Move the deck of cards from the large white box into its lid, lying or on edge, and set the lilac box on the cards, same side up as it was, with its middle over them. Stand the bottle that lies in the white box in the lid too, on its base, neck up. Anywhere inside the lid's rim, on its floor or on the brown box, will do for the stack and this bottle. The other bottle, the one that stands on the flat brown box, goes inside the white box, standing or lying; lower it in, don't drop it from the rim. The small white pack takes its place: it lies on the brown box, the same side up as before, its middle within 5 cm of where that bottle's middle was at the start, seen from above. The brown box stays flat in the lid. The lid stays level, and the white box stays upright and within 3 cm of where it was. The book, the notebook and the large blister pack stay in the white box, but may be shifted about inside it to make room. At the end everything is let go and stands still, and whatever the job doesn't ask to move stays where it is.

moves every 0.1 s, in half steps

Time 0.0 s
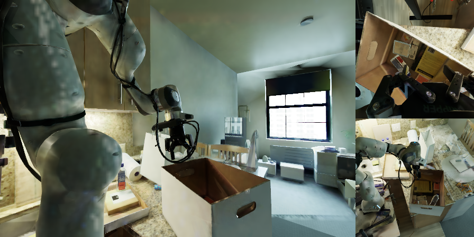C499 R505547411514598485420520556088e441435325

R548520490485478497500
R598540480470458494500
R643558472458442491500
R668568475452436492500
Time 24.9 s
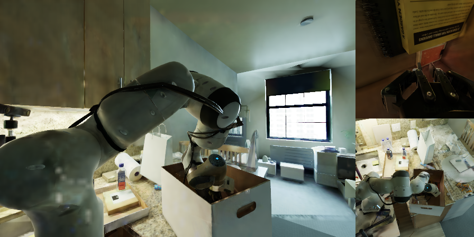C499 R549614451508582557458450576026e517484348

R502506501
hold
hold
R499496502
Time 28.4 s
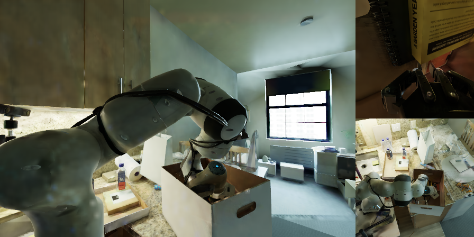C499 R549620448509581559458450576026e520490345

R501544457
R499542458
R498542457
R498542457
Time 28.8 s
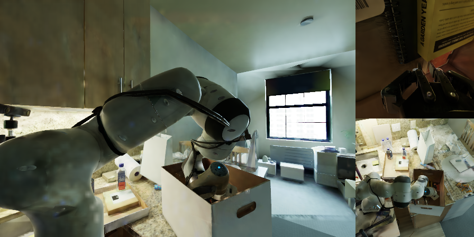C499 R551620445509580559459449576026e521490343

R498542457
R498542457
R498542457
R498542457
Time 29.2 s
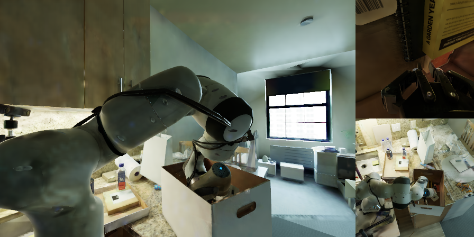C499 R552620442510580559460449576026e521490340

R496542456
R494542462498496503500
R491542467498496503500
R487542474498496503500
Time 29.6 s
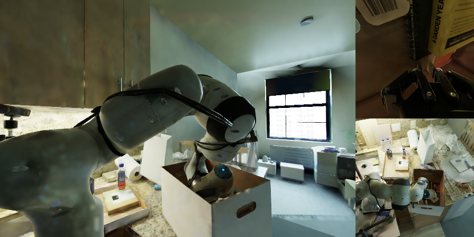C499 R553621440510580559460449576025e522490338

R486540481498496503500
R485540483498496503500
R485540483498496503500
R485540483498496503500
R485540483498496503500
R487520487498496503500
R491502489498496503500
R493484493498496503500
R496466495498496503500
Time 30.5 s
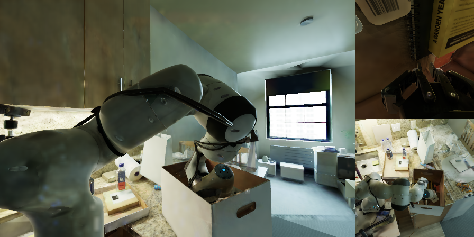C499 R554620439509581558460449576026e522489338

R494460508
R489456519
R481472531
R477488537
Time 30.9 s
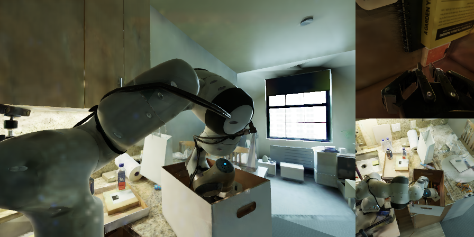C499 R554615442508580559458449575026e520486338

R478500529
R484504520
R494504508
R503504502
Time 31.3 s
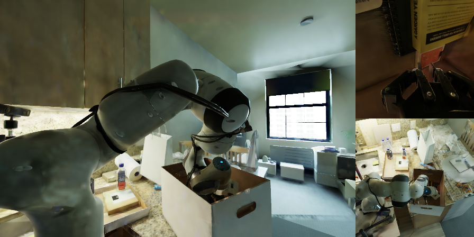C499 R551615445507580559458449575026e520485341

R506504499
R504504501
hold
hold
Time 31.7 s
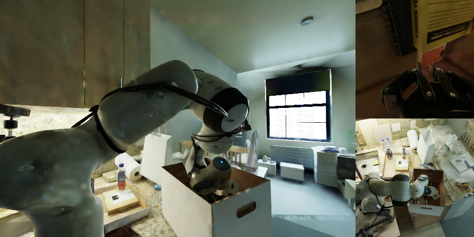C499 R552615445508581558460449576026e519485342

hold
hold
R501502496
R501502496
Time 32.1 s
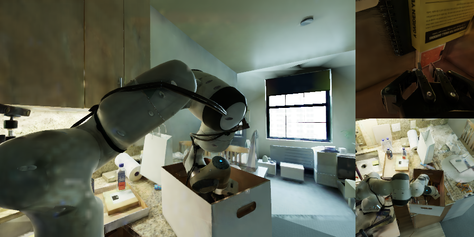C499 R552615446508581558460450577026e519484343

R501502496
hold
hold
R500510500
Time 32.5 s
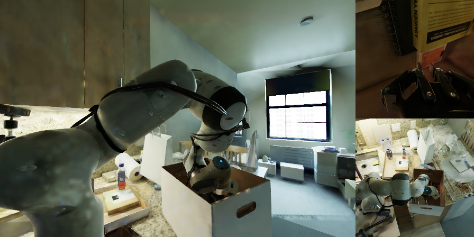C499 R552615445508581558459450576026e519484343

R500522500
R500528500
R501534503
R498534506
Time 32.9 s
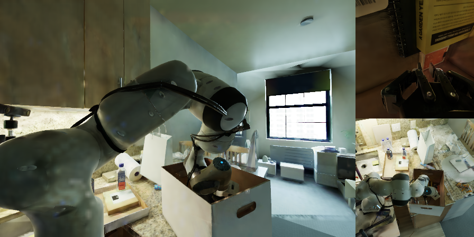C499 R552617444507582557459451577026e519485343

R499534512
R493538510
R488544506
R483548503
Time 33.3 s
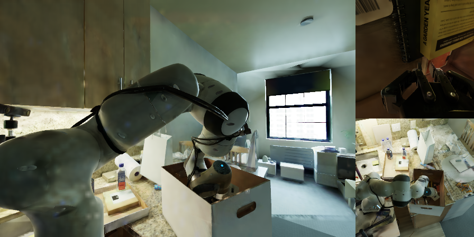C499 R551620443507582557460450577026e520487343

R483548500
R485546494
R487546491
R489546485
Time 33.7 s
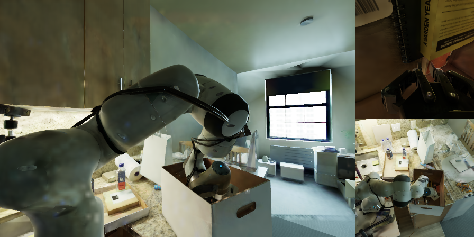C499 R551620443508582557460450577026e520488343

R492546480
R494546474
R497546469
R499546463
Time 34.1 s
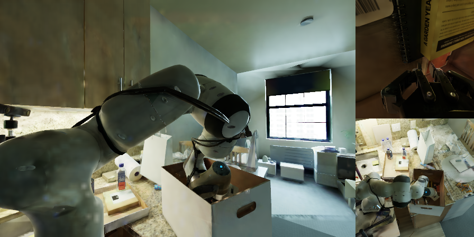C499 R551620443508582557459450576026e521488342

R502546458
R502546455
R502546455
R502546455
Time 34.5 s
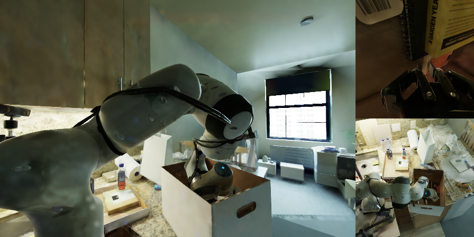C499 R552620441508581558459450576026e521488340

R500546454
R500546454
R500546454
R500546454
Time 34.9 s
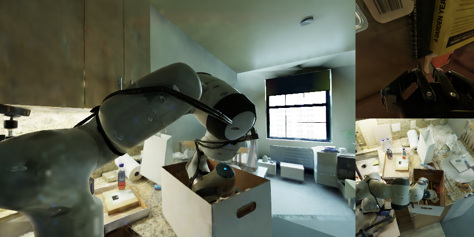C499 R554620438508581558459450576026e522488337

R499546456
R500500500500500500500
R500500500
hold
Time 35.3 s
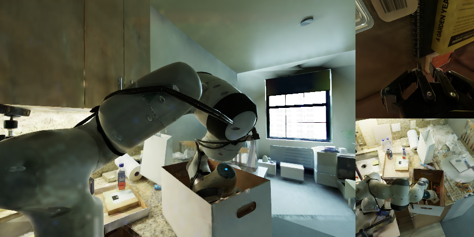C499 R555620437509581558459450576026e522488337

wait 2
R494478513501498498492
R489454524502496497492
R477454552506492492487
R461460575508488488494
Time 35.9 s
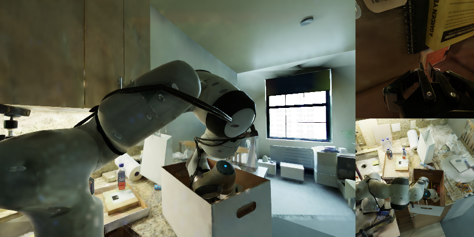C499 R554616441509580559457449575015e521487338

R448474590510484485489
R446484596511484481494
R451490600514482480489
R456494603514484480494
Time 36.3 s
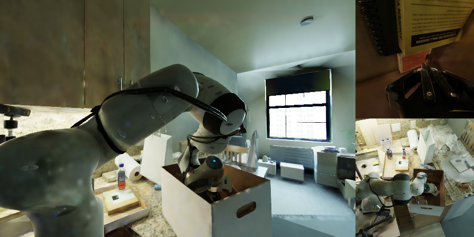C499 R546612454509578562447451569003e519487345

R469504588513488485494
R479512573512492489500
R488522553510496492500
R497530537509500494500
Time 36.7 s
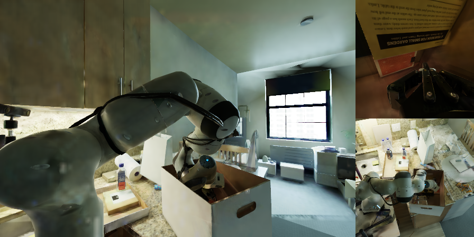C499 R541612463509576565442451565000e518490352

R503536524506500495500
R505540518506500495500
R505540513506500495500
R506540512506500495500
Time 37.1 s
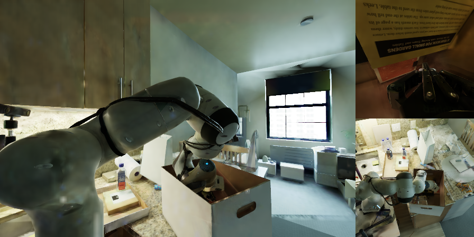C499 R541617464509576565442451565000e519493353

R504532512508500496500
R503522514508500496500
R503514514508500496500
R502512511507502497500
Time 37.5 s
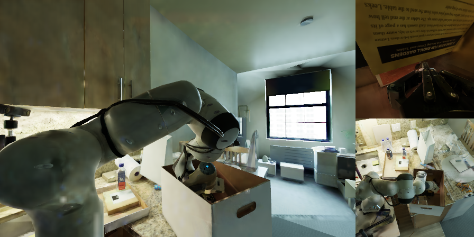C499 R541619464509575565441451565000e520496353

R500512510505502496500
R500512510505502496500
R499512509
R500510507
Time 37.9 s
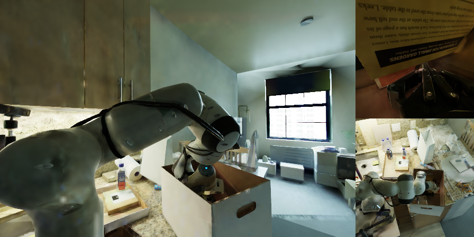C499 R541620465511574566441451564000e520498353

R501506506
hold
R502494501
R500492500
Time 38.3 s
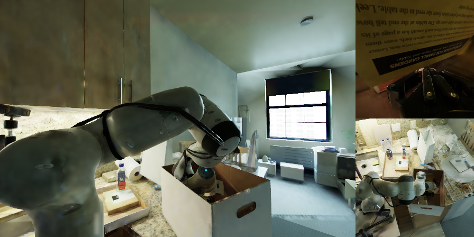C499 R542621466511573567441451564000e521500354

R498492499
R497492498
R497492498
R497494498
R498494496
R498494496
R498496496
R496498495
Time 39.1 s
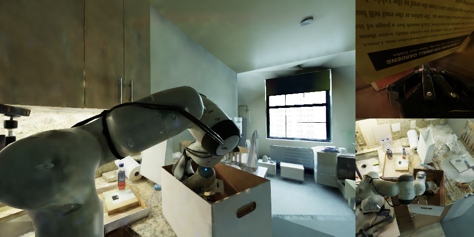C499 R542620466512573567441451564000e520500354

R495500494
R495502494
R496502495
hold
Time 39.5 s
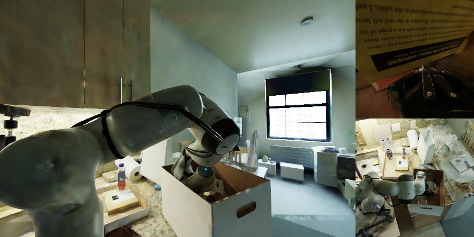C499 R541620466511574567441451564000e520499354

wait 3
R511494491496502502500
R522490481492506502500
R528490470487508501500
R528492463484510501500
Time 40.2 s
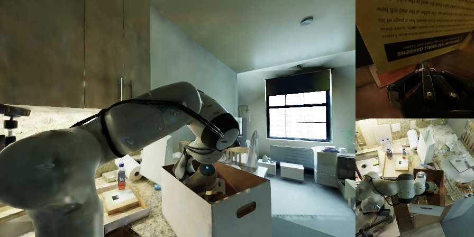C499 R545619463512576564443452567000e519496354

R526496459484512501500
R521498459484512501500
R519502458484512501500
R518506456482512502500
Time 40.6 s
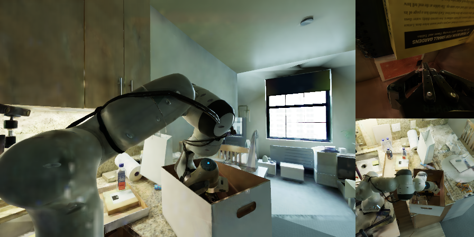C499 R549618458516580559446457573000e516489357

R519508455482514502500
R518510452482514502500
R518514449482516502500
R514514451482516502500
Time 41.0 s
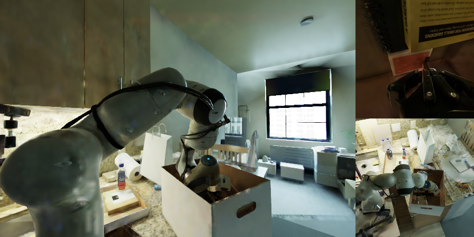C499 R553618452520584551452463579000e511483361

R511514452482516502500
R508514452482516502500
R507514454482516502500
R506516453482516502500
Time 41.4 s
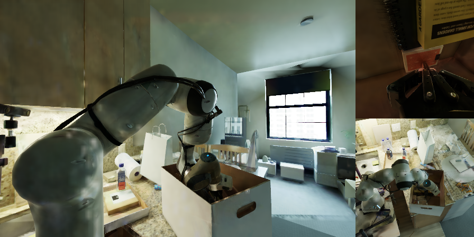C499 R556618445524587542459470586000e505478366

R503516453480512501500
R500518454479506502500
R497520454478502504500
R496522453478500504500
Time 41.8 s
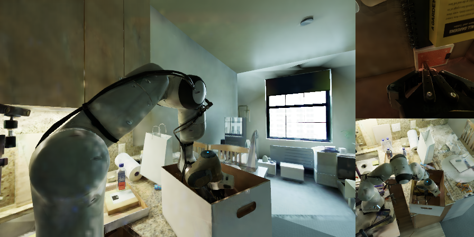C499 R559618439526591532462479590000e498475372

R492524448476498503500
R486526447476496503500
R480526448479488502500
R477524448482480502500
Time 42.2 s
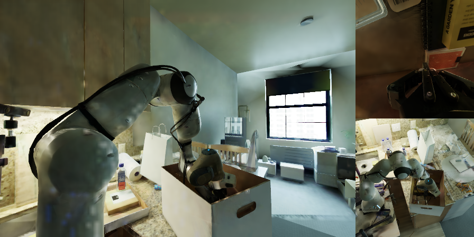C499 R559619432526594523461488591000e492472376

R476522450486470503500
R477520448486460503500
R479518449483454500500
R481514450480454501500
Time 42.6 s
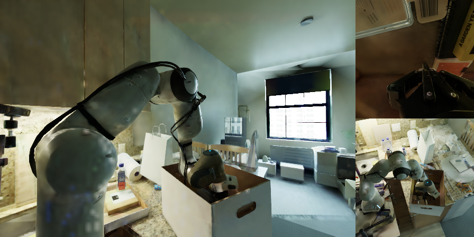C499 R558620424523595520449495586000e492471374

R478514454476456500500
R477514455471458500500
R479514456468458500500
R480514459467458499500
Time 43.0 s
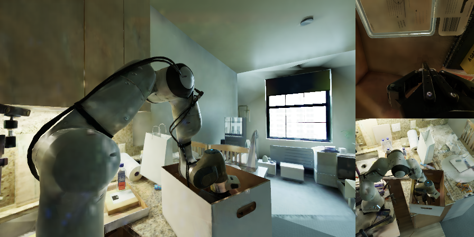C499 R557620417521597511437505577000e489469375

R481514460467456499500
R485516458468456500500
R487516455469456503500
R491516453469456503500
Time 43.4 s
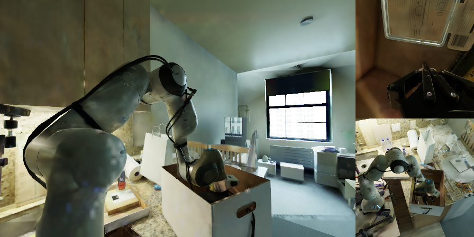C499 R556620411520598500425515565000e483468379

R495514451469456506500
R497514452469456506500
R496514453467456506500
R497512454465456505500
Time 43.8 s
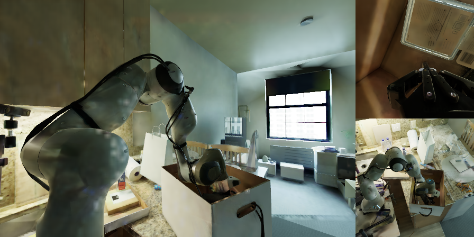C499 R557620404519598489416521550000e481468380

R496514471473466504500
R497516486482474502500
R498520496489480502500
R499522497492482502500
